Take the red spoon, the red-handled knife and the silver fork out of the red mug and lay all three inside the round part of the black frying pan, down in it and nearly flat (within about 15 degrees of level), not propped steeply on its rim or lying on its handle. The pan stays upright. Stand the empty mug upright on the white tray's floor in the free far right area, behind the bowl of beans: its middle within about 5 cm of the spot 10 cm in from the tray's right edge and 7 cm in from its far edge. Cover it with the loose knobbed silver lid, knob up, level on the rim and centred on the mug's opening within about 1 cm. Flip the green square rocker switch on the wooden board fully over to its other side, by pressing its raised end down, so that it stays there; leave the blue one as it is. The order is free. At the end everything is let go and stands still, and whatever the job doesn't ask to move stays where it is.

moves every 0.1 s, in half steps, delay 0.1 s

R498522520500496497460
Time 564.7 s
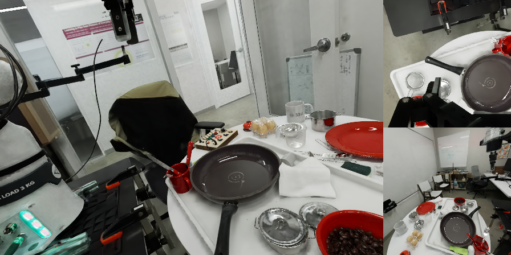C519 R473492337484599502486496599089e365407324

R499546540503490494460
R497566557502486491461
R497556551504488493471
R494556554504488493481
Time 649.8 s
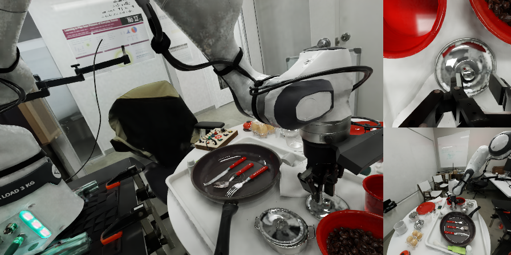C519 R552605344497600501408498461040e470460326

R516534501
R516530501498500493500
R516522501498500493500
R511520499500500494500
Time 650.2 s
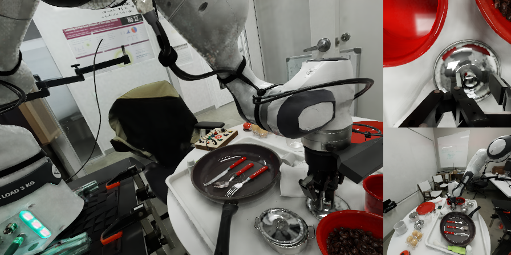C519 R553608344497600500408498461040e471464326

R510520501
R508520500
R508518500500500494460
R508518500500500494460
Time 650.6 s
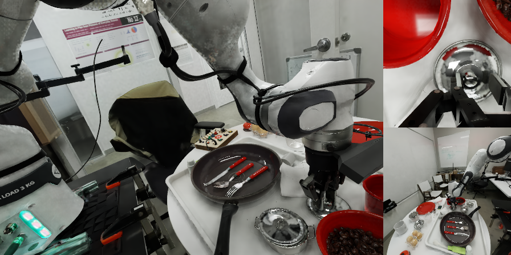C519 R553608344498600501408498461037e471464326

R506518500498500496463
R497518500499500499473
R493520502499500501483
R493520502500500500484
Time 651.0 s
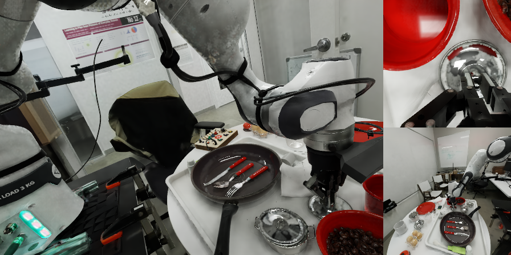C519 R555608344500600500408500461016e471464327

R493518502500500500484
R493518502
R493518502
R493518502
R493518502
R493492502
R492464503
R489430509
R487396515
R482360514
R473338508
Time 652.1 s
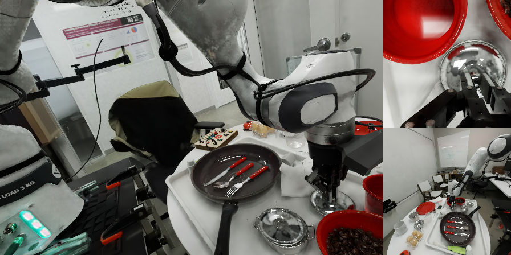C519 R557603345502600500408502460016e470461327

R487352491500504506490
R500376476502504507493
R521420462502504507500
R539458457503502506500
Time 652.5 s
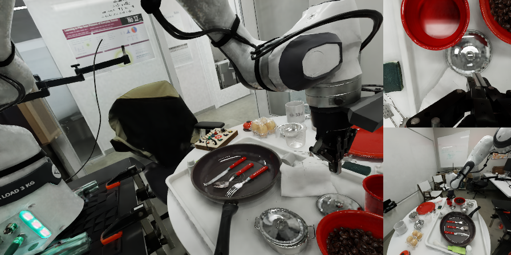C519 R561585344502600498408501460000e466451327

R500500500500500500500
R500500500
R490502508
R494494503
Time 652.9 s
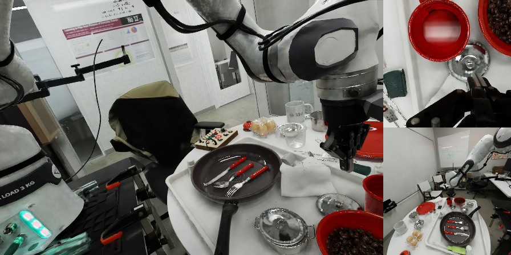C519 R563583341502600498408501460000e466451326

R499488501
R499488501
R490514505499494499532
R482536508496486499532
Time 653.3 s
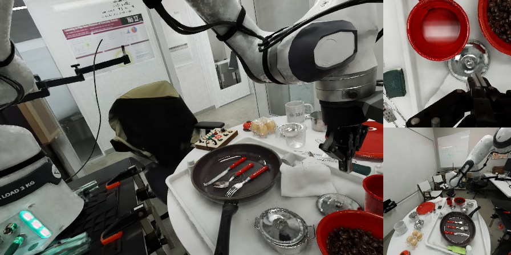C519 R563583341502600498409501460003e467451326

R482538508496486499529
R482546508496488499520
R486544506497490497510
R489540503497492497500
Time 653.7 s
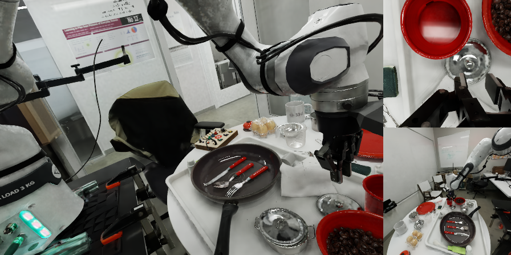C519 R561590342502600496411500454033e468454327

R490528502499494499500
R494524500
R497518500
R501516499
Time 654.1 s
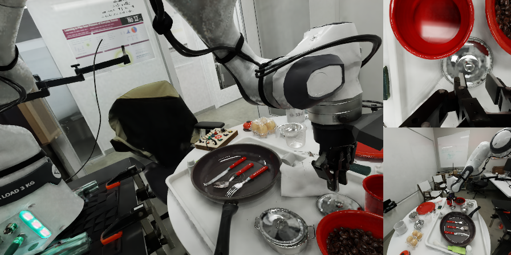C519 R559595342502600496412500452032e469457327

R503516500
R506516500
R506516500
R508516500
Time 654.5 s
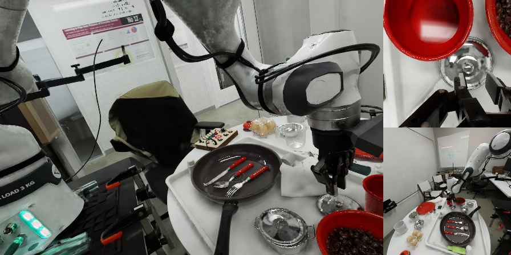C519 R559598342502600496412500452032e469458327

R508510500
R508504500
R508500500
R508496500
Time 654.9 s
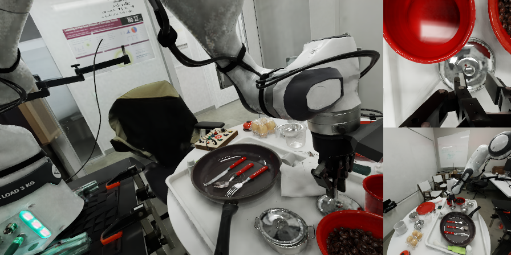C519 R559600342502600496412500452032e470460327

R507496501
R506496500
R504498501
hold
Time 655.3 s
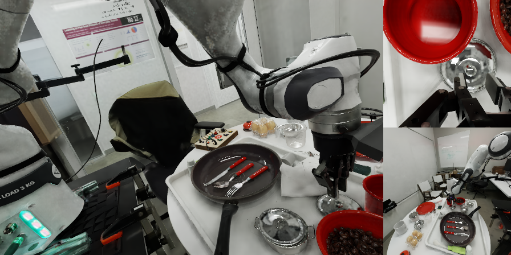C519 R560600342502600496412500452032e470460328

hold
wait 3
R500506497
R500512497
R500514497
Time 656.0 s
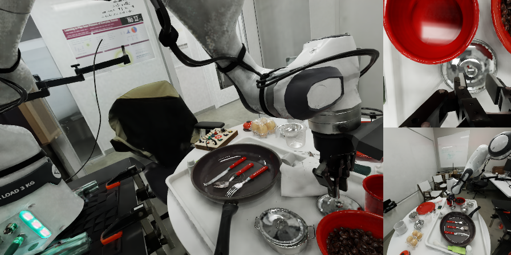C519 R560600342503600495412500452032e470460328

R501518499
R501520499
R503520500
R503520500
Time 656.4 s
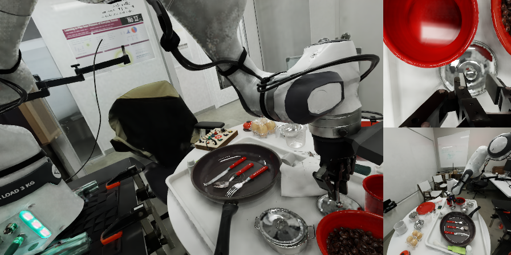C519 R559602342503600495412500452032e470462328

R503520500
R504520501
R504520501
R504520501
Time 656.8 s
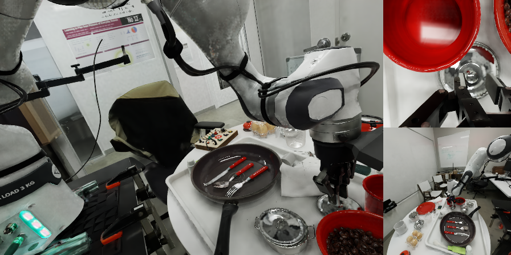C519 R559605342502600495412500452032e471464328

R506520500
R504518498
R504518498
R503518500
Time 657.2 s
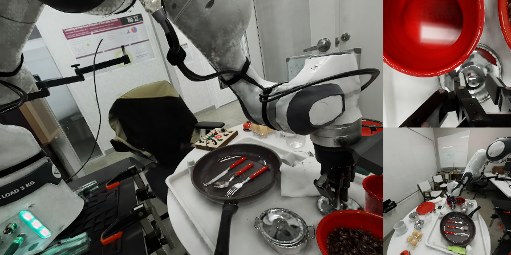C519 R560607341502600495412500452032e471466328

R504520501
R504520501
R504520501
R501524501
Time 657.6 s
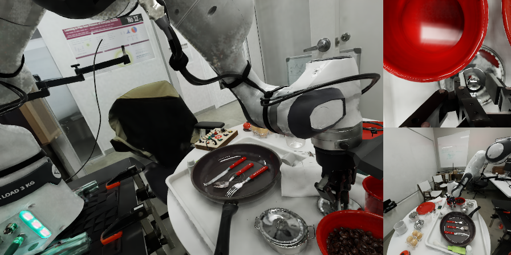C519 R560609341503600495412500452032e472467328

R500528500
R500500500
R500500500
hold
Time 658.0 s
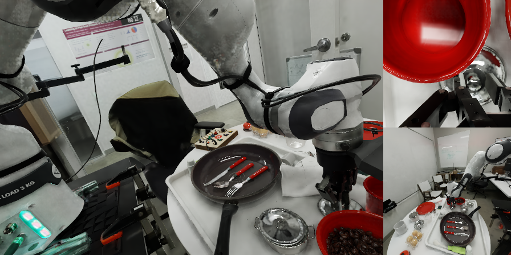C519 R561609341503600495412500452032e472468328

hold
R497500500500500500468
R497500500500500500468
R497502500500500500472
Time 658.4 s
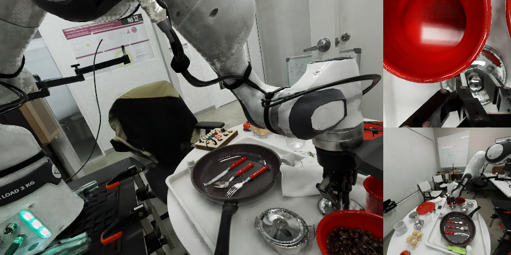C519 R561609341503600495412501452024e472468328

R496502499500500500481
R496502499500500500484
R496502499500500500484
R496502499500500500484
R496502499
R496502499
R496502499
R496502499
R496502499
R496502499
R496502499
R496502499
R496502499
R496502499
R496502499
R496502499
R496502499
R496502499
R494496503
R493492505
R490486508
R486480512
R482472516
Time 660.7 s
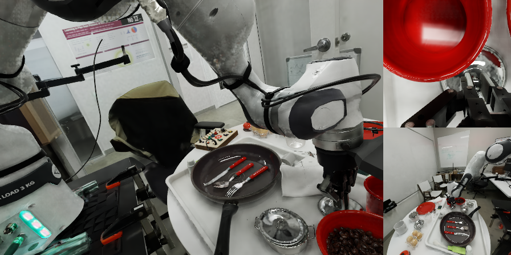C519 R561609341504600495413501451016e472468328

R481466521
R484466518
R491466513
R495470509
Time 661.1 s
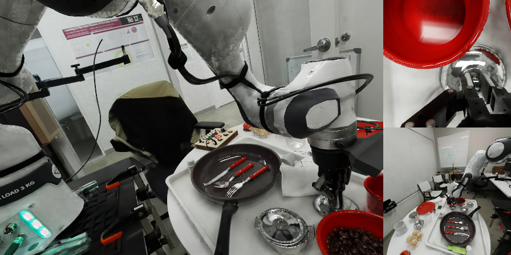C519 R559608343503600496413501450016e472466329

R496472504
R496474504
R497474506
R499476504
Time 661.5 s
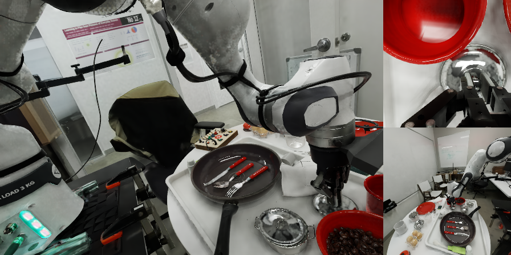C519 R559607343503600496413501451016e471464329

R499482504
R497492503
R496500502
R497504500
